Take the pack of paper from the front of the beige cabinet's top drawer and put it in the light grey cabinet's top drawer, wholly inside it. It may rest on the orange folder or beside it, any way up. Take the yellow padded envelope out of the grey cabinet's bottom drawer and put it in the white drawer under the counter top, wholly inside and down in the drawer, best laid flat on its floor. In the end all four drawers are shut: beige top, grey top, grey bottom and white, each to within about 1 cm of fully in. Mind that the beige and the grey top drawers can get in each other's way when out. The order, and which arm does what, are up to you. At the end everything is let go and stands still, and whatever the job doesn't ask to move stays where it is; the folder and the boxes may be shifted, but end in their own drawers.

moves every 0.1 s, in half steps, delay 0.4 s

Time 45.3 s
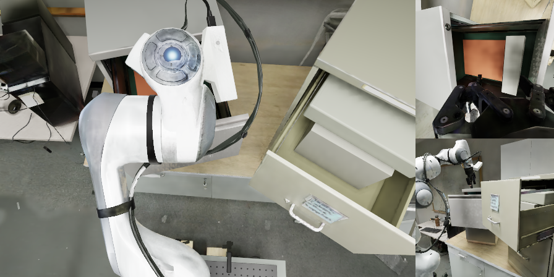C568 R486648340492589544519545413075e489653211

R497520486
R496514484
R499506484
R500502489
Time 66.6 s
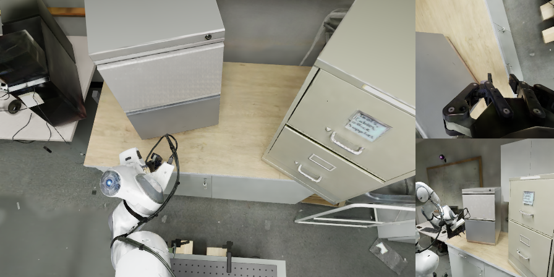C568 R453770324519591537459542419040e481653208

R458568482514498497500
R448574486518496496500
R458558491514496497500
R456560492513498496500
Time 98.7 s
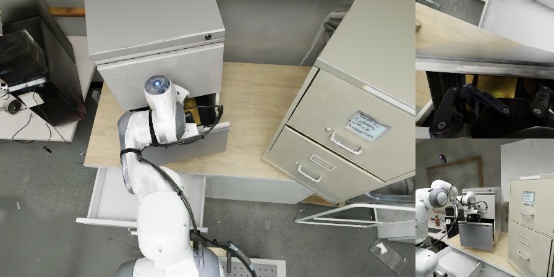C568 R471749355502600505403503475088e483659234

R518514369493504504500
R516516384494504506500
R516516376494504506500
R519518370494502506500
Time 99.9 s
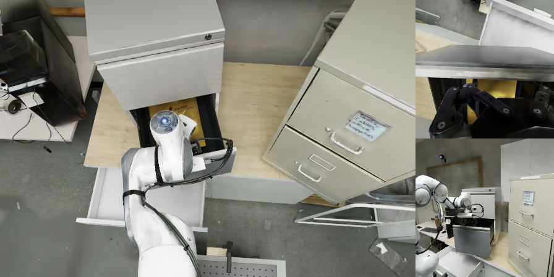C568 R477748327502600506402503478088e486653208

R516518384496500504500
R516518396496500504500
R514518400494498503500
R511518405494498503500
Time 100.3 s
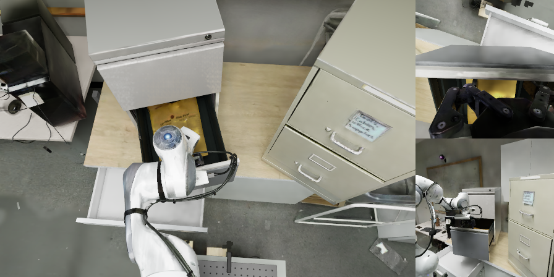C568 R479748317501600506402503478088e487653197

R511518411493500504500
R510520424491500503500
R510520427491500503500
R508520431490500501500
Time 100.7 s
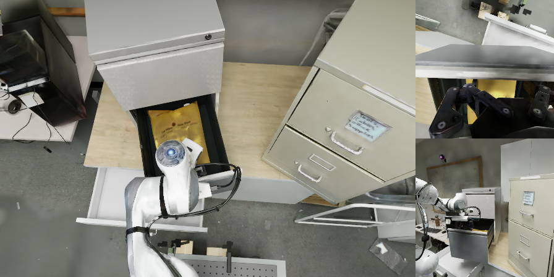C568 R481748308501600507402502478088e488654187

R510520432490500501500
R510520432490500501500
R510520432490500501500
R508520431490500501500
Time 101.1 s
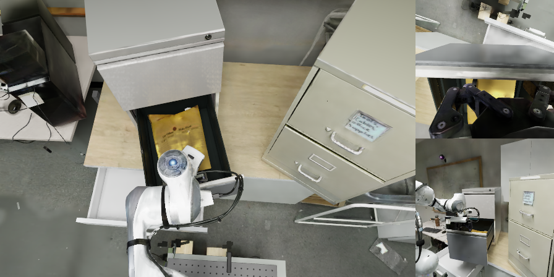C568 R482748303500600508402502478088e489655181

R508520436490500501500
R505520442490500501500
R505520448490500501500
R506520452490500501500
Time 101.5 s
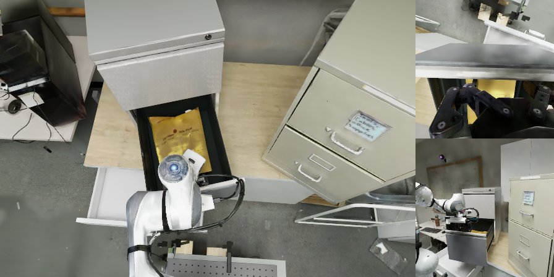C568 R483748300500600508402502478088e489656178

R505520453490500501500
R505520456489500500500
R505520456489500500500
R505520456489500500500
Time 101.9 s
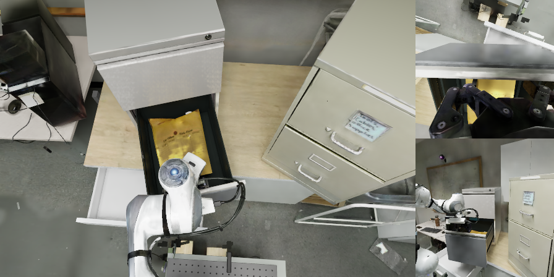C568 R483748298500600509402502478088e489657176

R505520456489500500500
R499518484490500501500
R493516513490500501500
R487514541490500501500
R479510570491500503500
R473508590493500501500
R476512576494500503500
R472514580494502503500
R470512584496502504500
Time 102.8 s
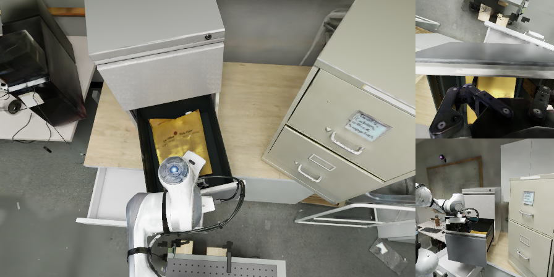C568 R483748301500600508403502478088e489656179

R466508594497504506500
R470510576497504506500
R470512579496504504500
R470512579496504504500
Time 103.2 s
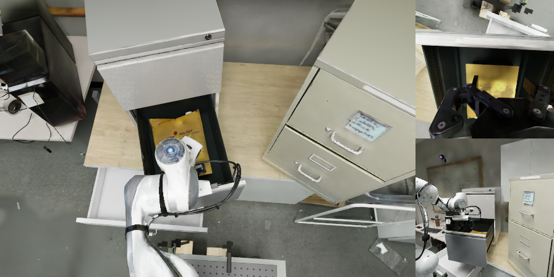C568 R481747312501600507403503477088e488654190

R468510579497506506500
R469510572497506506500
R474514553496506504500
R475514543494506506500
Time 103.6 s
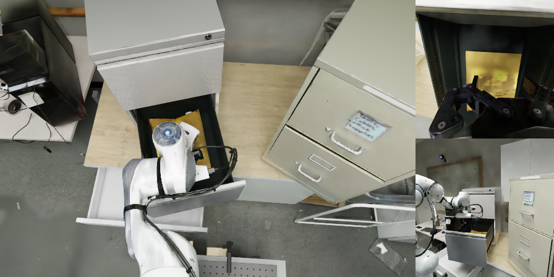C568 R479746323501600508403503476088e487653201

R477514536494506506500
R478512529494506506500
R480512525494506506500
R480512519494506506500
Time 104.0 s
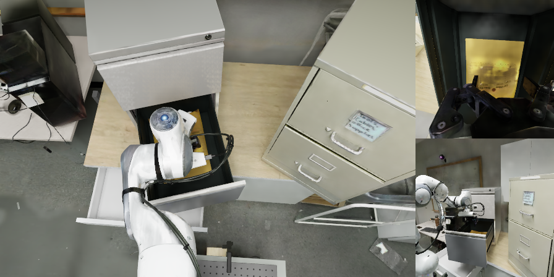C568 R476745333501600509403503476088e486653210

R480512517494506506500
R479514515494506506500
R480514514494506506500
R480514508494506506500
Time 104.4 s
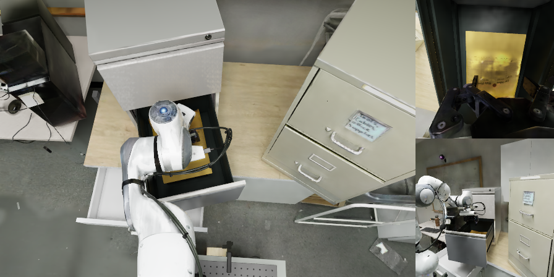C568 R476745338501600509403503475088e485653215

R483514503493506504500
R484516498493506504500
R485516496493506504500
R486516494493506504500
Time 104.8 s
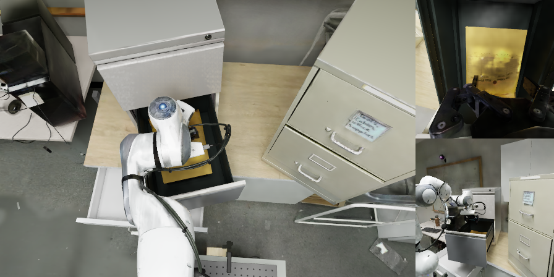C568 R475745341501599510403503475088e485654217

R486514494493506504500
R489512494493506504500
R493508496496504504500
R497504497
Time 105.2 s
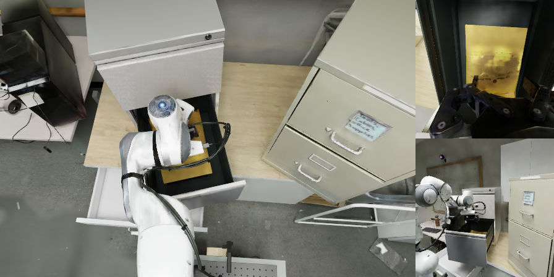C568 R474745342501599510403503476088e485654218

hold
R504498499
R504498499
hold
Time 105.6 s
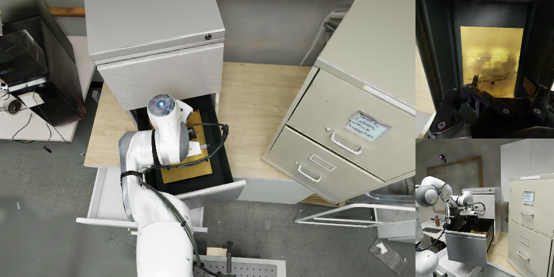C568 R472747341499600507403501478088e485654220

hold
hold
hold
R501524507499498499460
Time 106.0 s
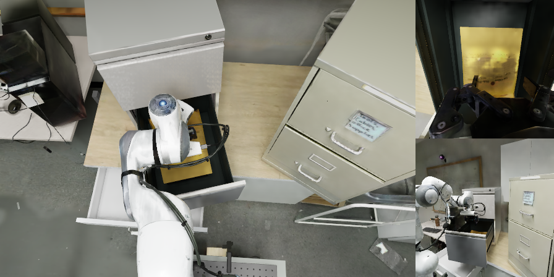C568 R473747341499600507402500479088e485654220

R503550517497498500460
R502576528496498499460
R502594540497498500460
R502580542500498500460
R502582545501498499460
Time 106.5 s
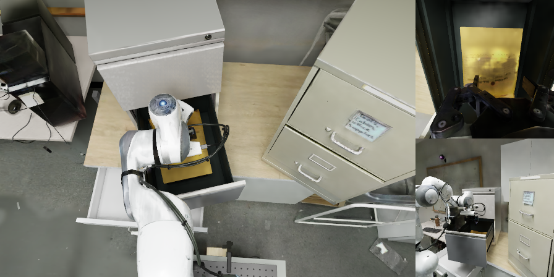C568 R473748341499600507402500479080e485655221

R503582547501498499460
R504566541503496500464
R502574537503496500474
R502576534504496499483
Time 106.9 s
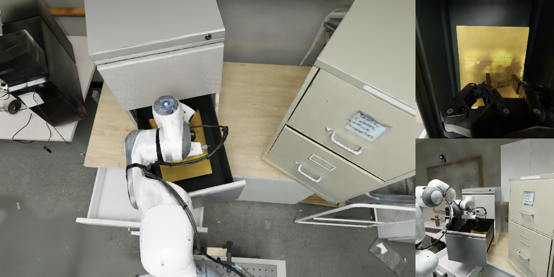C568 R473759343499600503402499479041e484657228

R501570530504496499493
R501566524504496499500
R501558521506496500500
R503546520507496499500
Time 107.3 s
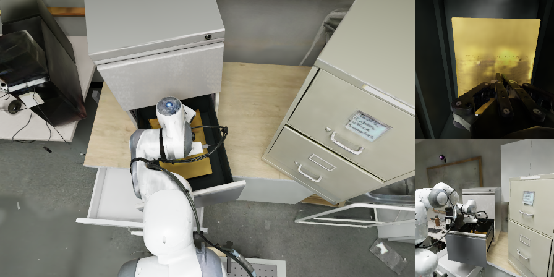C568 R473770347499600501402499479004e484659235

R503540517507496499500
R503534514507496499500
R503530511506496497500
R503522509504496499500
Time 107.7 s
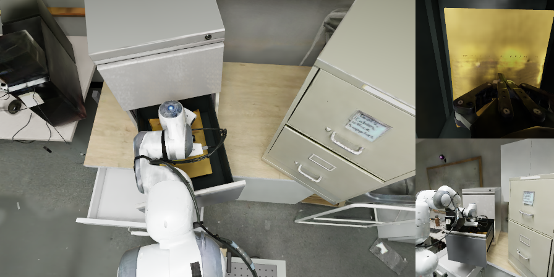C568 R473779349499600500402499479000e484662241

R503520509504496499500
R503520509507496499500
R503524511507496499500
R504526510507496499500
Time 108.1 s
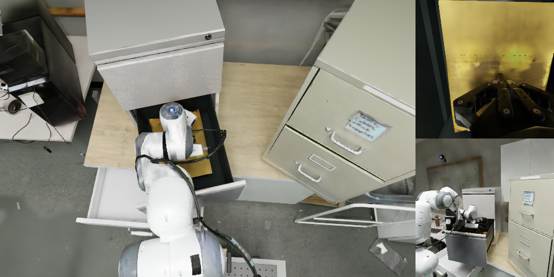C568 R473784349499600501402499479000e483663243

R503524509507496499500
R503524509506496497500
R503522509506496497500
R504522507506496497500
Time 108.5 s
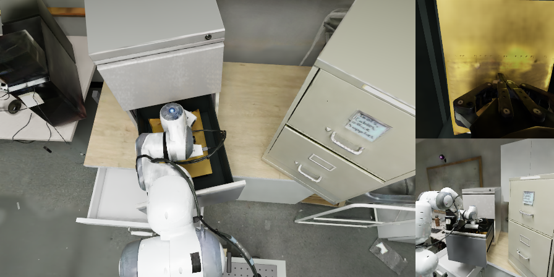C568 R473785350499600501402499479000e483664244

R504522507506496497500
R504522507506496497500
R504522507504496499500
R503520506504496499500
R503520506504496499500
R518520499504496499500
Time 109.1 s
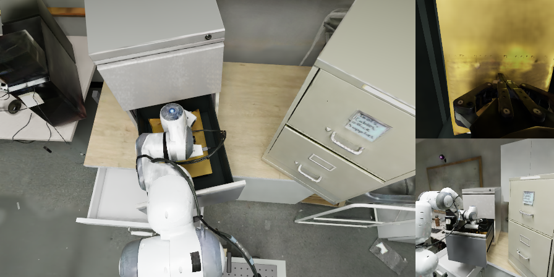C568 R473785350499600501402499479000e483664244

R534520492504496499500
R551520484504496499500
R564520474
R573520466
R576520457
R557520458
R553522457
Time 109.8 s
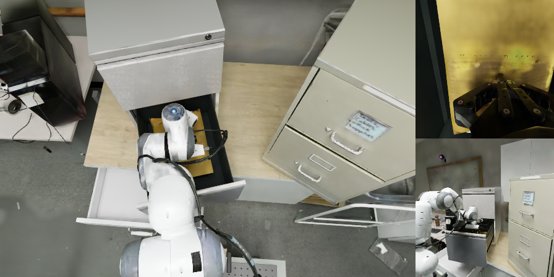C568 R475786350498600502402499478000e484664244

R547522457
R545520457
R539520460
R536520460
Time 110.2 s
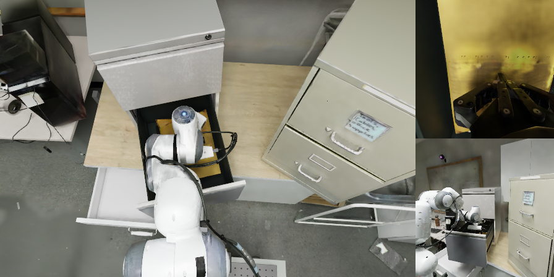C568 R483785349499600503402499478000e486663243

R533520462
R533520462
R535520461
R535520461
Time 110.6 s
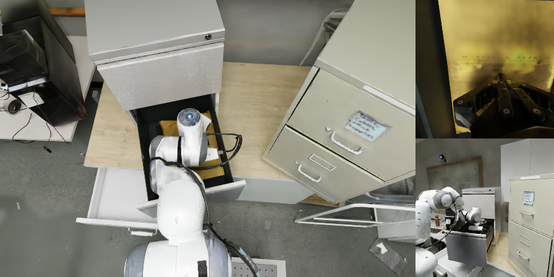C568 R487785347499600503402499478000e487662241

R535522461
R529522464
R526522466
R522522468
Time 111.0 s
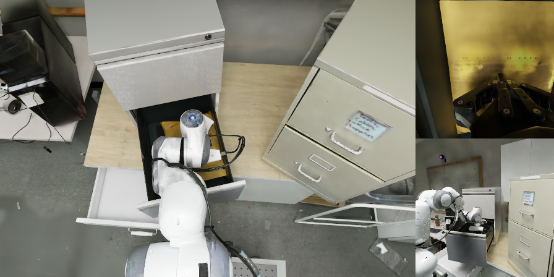C568 R489785346499600503402499478000e487662240

R519520471
R519520471
R516520471
R516520471
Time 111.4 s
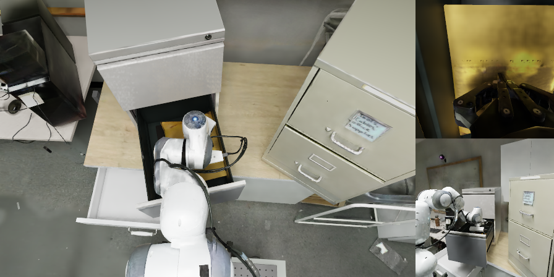C568 R491786345499600503402499478000e488661240

R516518471
R510492473499498499540
R506466475499498499540
R489440477500498494540
R473420478500498492540
R445426481502498479540
R428442480502500470540
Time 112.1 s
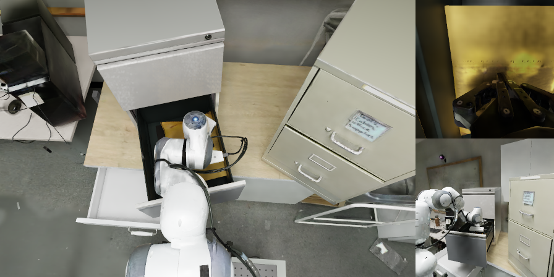C568 R491785345499600504402499478007e488661239

R439464483502500473540
R445482484502502473539
R461488485502502473530
R466488488502502473520
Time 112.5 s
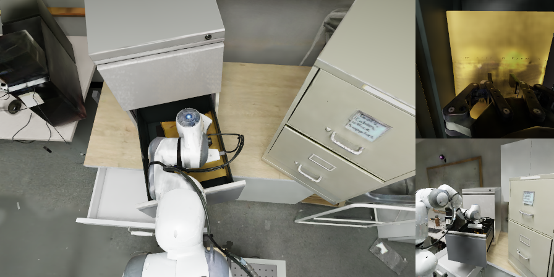C568 R487777344503600504403503477044e486659235

R470488490503502477512
R475488494503502480500
R483488497502502482500
R487488498502502484500
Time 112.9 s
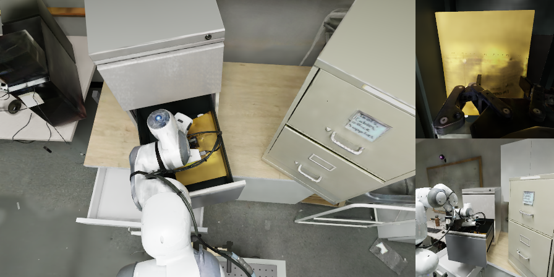C568 R476775343514599505404515477080e483659233

R487490501502500484500
R489490503502500484500
R487492504502500484500
R487492504502502484500
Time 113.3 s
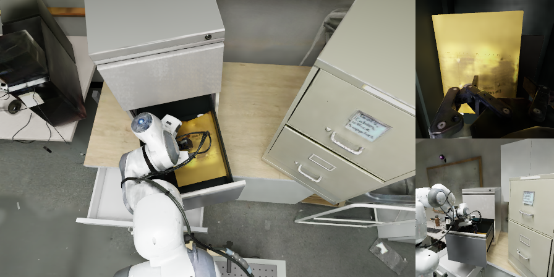C568 R471775341521598506405522478087e481659233

R491492506502502487500
R497490506502500490500
R503490506500500492500
R507490504502500493500
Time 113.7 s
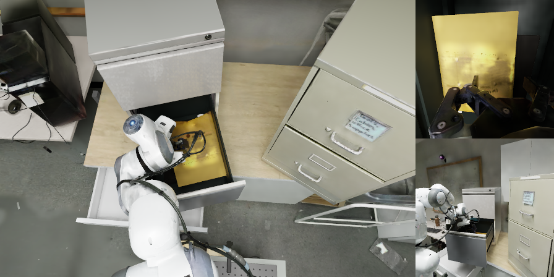C568 R469775341525597506406526478087e480659233

R507490504502500493500
R507490504502500493500
R504492504502500493500
R501494501
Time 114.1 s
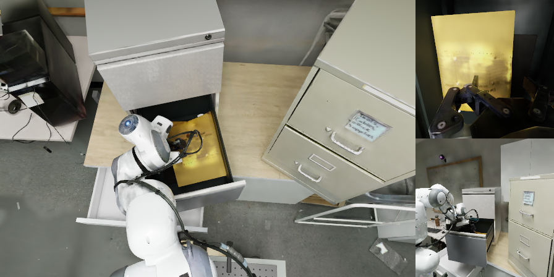C568 R467775341527596506406527478087e479659234

hold
hold
hold
hold
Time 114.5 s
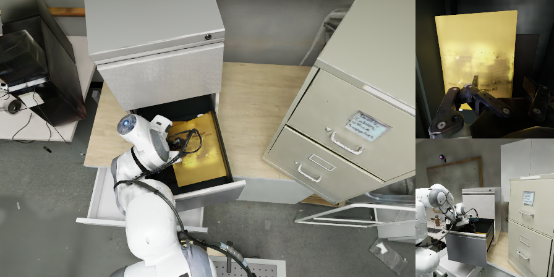C568 R468774341529595507407530478087e479659234

hold
hold
hold
R501514510500500497500
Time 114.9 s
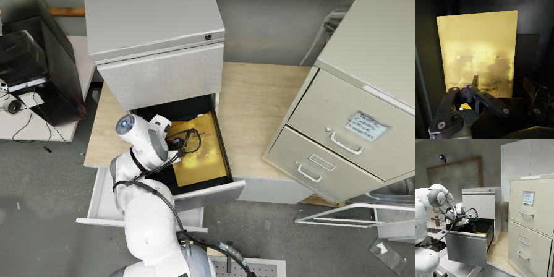C568 R468774341530595507407531478087e479659234

R504528518501502496500
R505540528502502493500
R505548534503502494500
R501538530
R498536527
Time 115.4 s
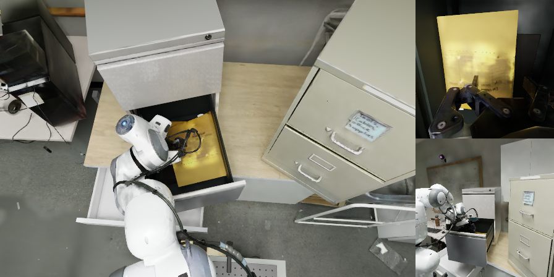C568 R468774342531595507408532478087e479659235

R497532525504500501500
R497530523
R495528518
R494526514
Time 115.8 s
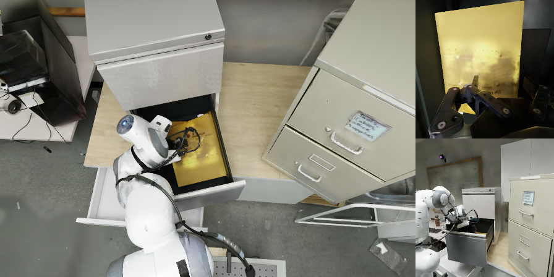C568 R470780344535593506409535479087e478662239

R494522511
R494522511
R494522511
R496522510
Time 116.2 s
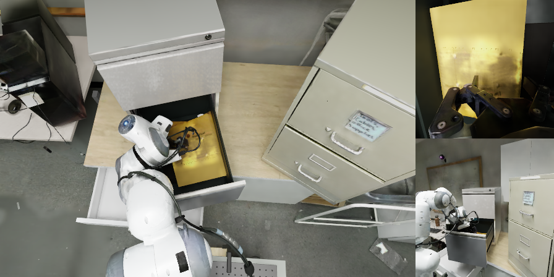C568 R470784345536593505409536480087e477664243

R496516510
R496512510
R494508508
R494508508
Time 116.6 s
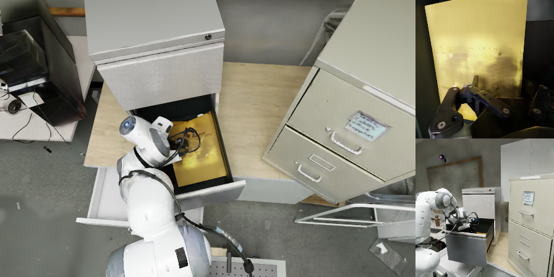C568 R470787346536593505409536480087e477664244

R494508508
R494508508
R496508507
R499508501
R499508499
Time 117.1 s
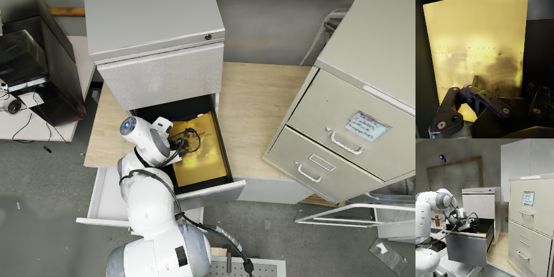C568 R470788346536593506409536480087e476665245

R500508497
R500506497
R499506496
R510506499
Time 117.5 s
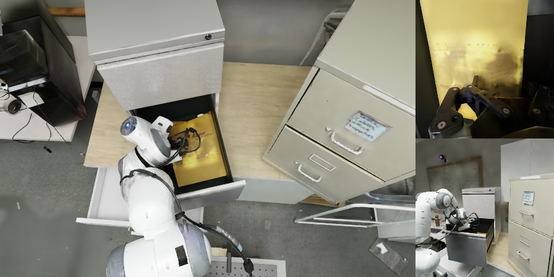C568 R470788347535593507409535480087e477665245

R521506502
R531504503
R541504505
R551502504499498499500
R557502504
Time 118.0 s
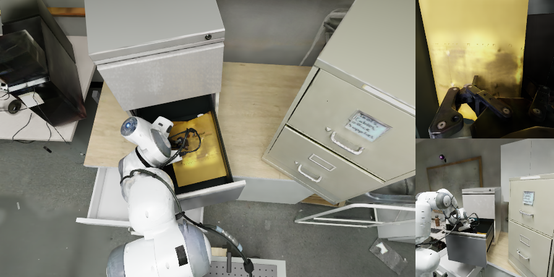C568 R470788348534594508409535480087e477665245

R555486499497498491500
R554468498499498487500
R554452498499500482500
R552436497500500477500
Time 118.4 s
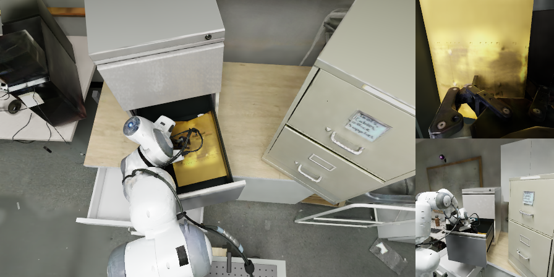C568 R471788349534594509408535481088e477665245

R557428495500504475500
R561422497500504472500
R564422497502506470500
R565426498502506468500
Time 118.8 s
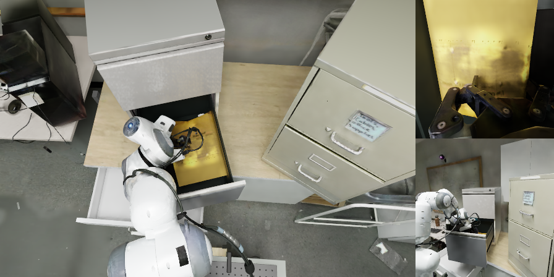C568 R472787350536593510410537479088e477665245

R568434498502506468500
R571440498502508468500
R572444497502508468500
R565448498501508469500
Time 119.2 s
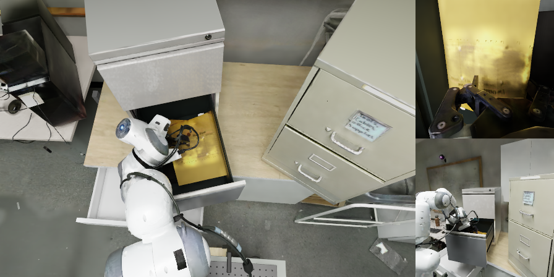C568 R473783350543589513413545479088e476664243

R551452498500506472500
R534456498502506473500
R525462498500506480500
R520468497499506484500
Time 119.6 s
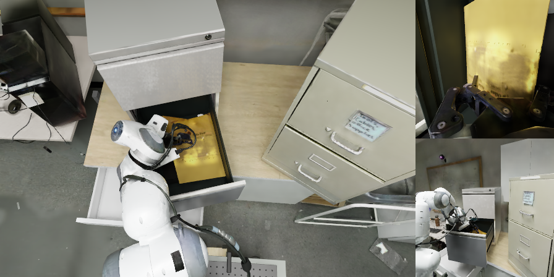C568 R478779350555582515420557481088e475664243

R518472499499504490500
R517472500497504491500
R516474499497504491500
R514474497499506493500
